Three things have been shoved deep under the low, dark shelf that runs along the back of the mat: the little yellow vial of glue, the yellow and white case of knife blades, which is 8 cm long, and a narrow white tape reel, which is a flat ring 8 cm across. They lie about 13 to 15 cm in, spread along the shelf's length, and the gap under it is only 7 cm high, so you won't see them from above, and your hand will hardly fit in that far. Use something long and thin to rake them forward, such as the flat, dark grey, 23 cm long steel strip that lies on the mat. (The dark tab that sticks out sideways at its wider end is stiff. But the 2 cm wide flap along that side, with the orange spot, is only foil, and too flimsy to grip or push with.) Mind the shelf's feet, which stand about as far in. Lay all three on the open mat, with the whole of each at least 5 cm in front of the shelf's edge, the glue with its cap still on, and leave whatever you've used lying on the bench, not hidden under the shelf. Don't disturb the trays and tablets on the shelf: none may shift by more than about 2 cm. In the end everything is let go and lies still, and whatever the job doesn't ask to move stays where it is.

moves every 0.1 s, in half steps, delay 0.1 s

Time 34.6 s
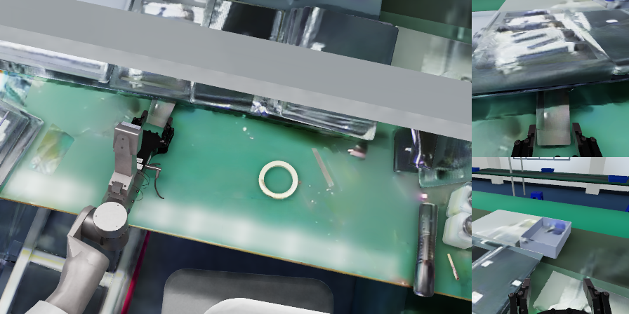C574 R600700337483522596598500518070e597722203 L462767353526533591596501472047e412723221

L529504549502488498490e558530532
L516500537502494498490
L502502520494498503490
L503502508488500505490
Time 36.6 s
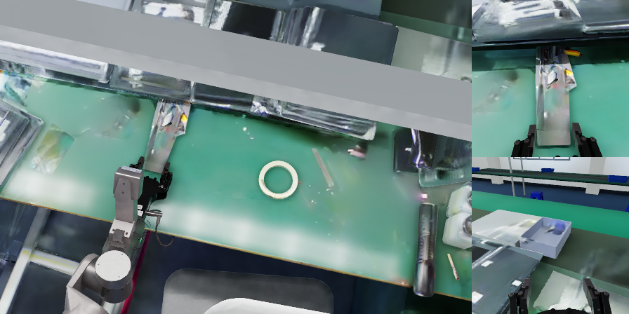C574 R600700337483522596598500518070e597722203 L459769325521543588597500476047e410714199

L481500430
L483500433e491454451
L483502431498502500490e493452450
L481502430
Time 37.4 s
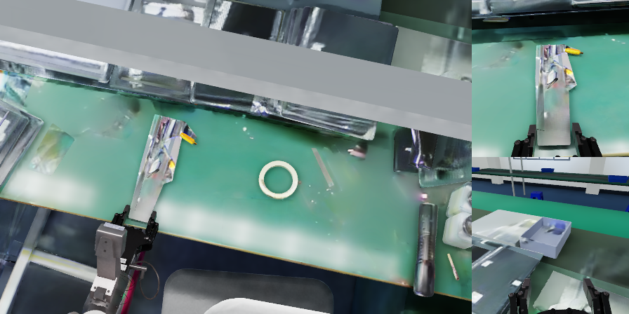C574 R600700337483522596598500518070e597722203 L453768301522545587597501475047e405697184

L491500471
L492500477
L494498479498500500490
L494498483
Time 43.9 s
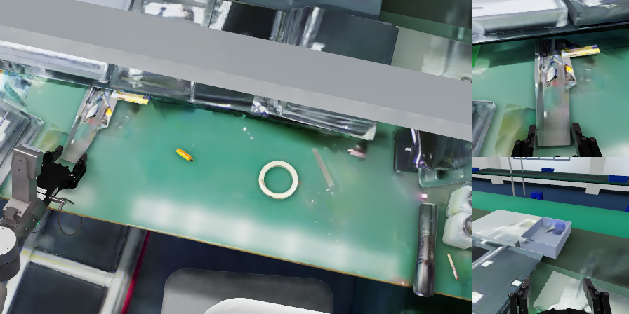C574 R600700337483522596598500518070e597722203 L416768331531550581593501464047e395701202

L486506443496510500490
L485500435498514500490
L484502443498510502490
L482504444496508502490
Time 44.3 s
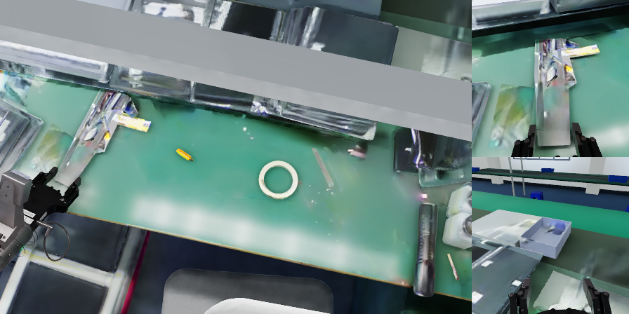C574 R600700337483522596598500518070e597722203 L415768320537550578590501457047e393695197

L484502437496510502490
L487502455498506502490e509484473
L491504469e512494479
L491500473498502500490
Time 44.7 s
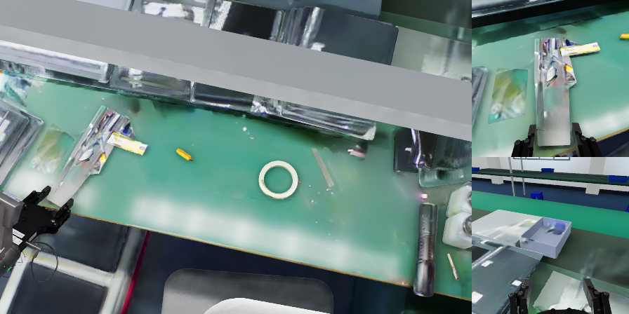C574 R600700337483522596598500518070e597722203 L411768309541552575587502452047e394689191

L490500483
L492500501496500500490
L488502517
L484500524
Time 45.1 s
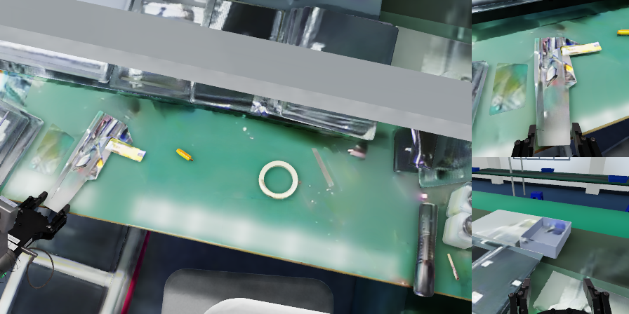C574 R600700337483522596598500518070e597722203 L410768307541553574587501451047e394688190

L484500522
L489502515
L491502511
L493502509
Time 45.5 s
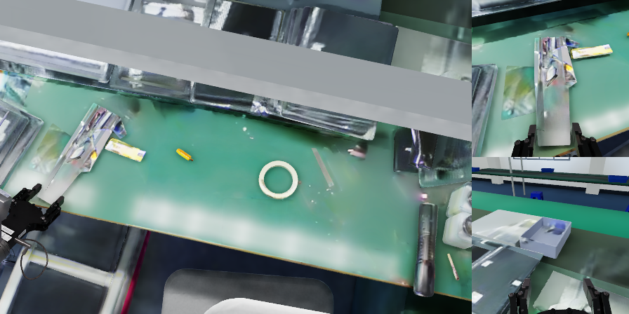C574 R600700337483522596598500518070e597722203 L407768311541553574587501451047e392689193

L491504509
L491504509500500498490
L491504509
L495502507
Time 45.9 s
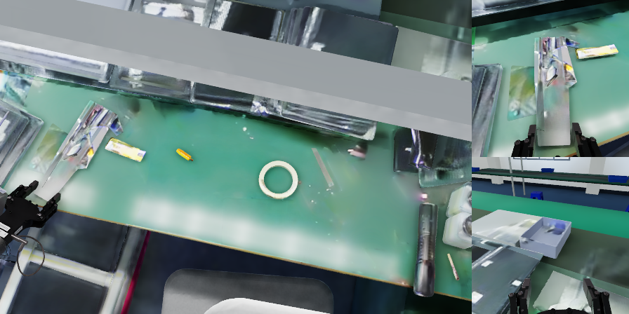C574 R600700337483522596598500518070e597722203 L405769313541553574587501451047e392690195

hold
hold
hold
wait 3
L500500498502500500516
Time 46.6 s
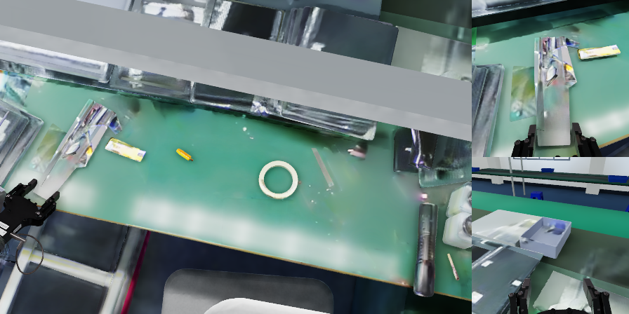C574 R600700337483522596598500518070e597722203 L404769314541553574587500451047e391690196

L500500498502500500516
L500500500500500500514
hold
hold
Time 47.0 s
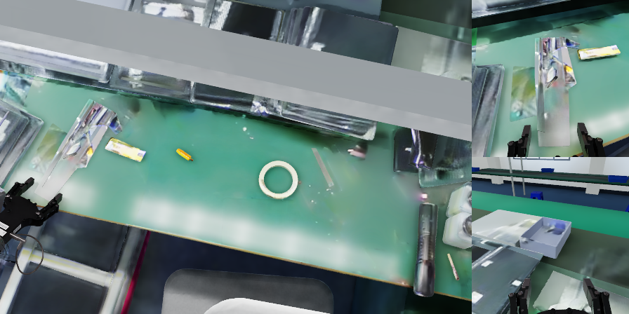C574 R600700337483522596598500518070e597722203 L404769314541553574587501451061e391690196

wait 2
L500484498500500500509
L498468496500500500509
L493448491500500500507
L490436485
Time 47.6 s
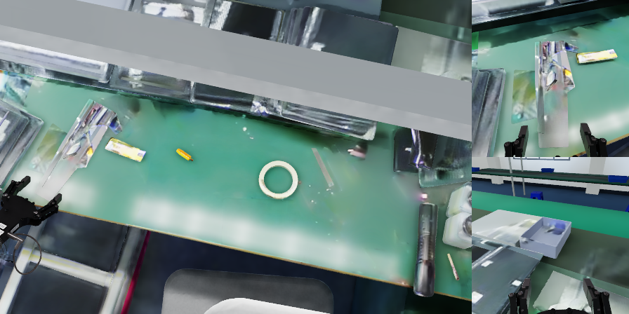C574 R600700337483522596598500518070e597722203 L404766313542553574587500451069e391689195

L490436483
L490444483
L493462489
L493476493
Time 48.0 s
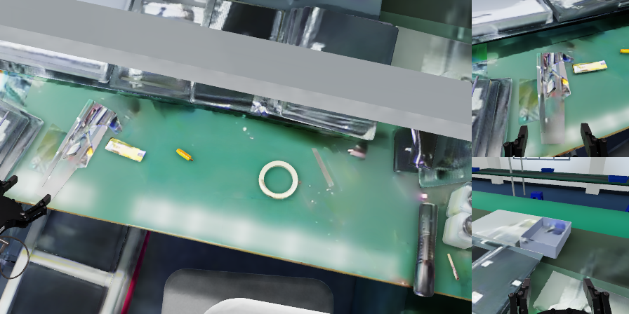C574 R600700337483522596598500518070e597722203 L403753310542553574587500451070e392683189

L498490496e507504491
L498496498e508508495
hold
hold
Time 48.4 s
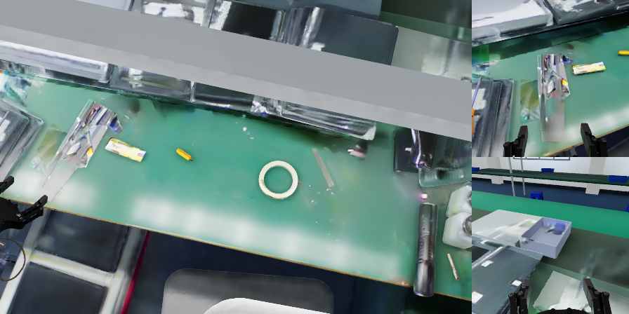C574 R600700337483522596598500518070e597722203 L402751309542553574587500451070e394682187

hold
hold
hold
hold
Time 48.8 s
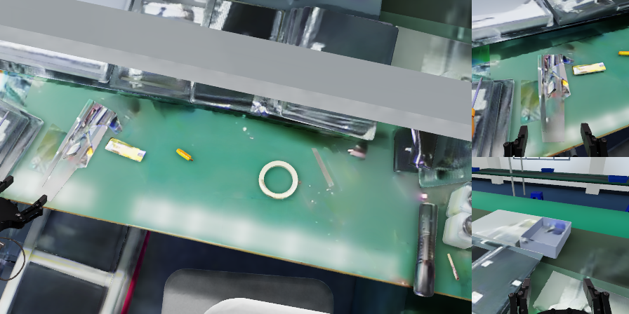C574 R600700337483522596598500518070e597722203 L402751310542553574587500451070e394683187

hold
hold
hold
hold
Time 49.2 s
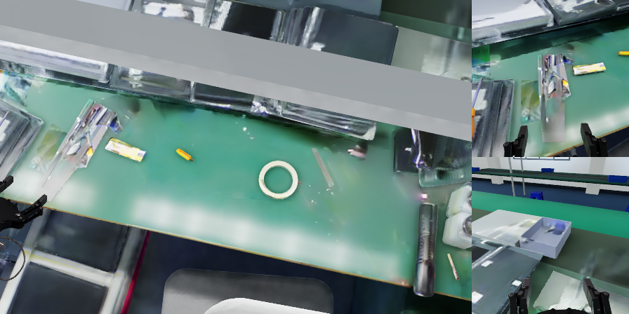C574 R600700337483522596598500518070e597722203 L402751310542553574587500451070e394683187

hold
hold
hold
hold
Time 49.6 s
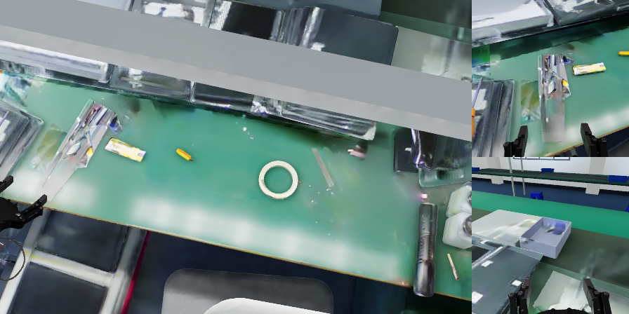C574 R600700337483522596598500518070e597722203 L402751310542553574587500451070e394683187

done
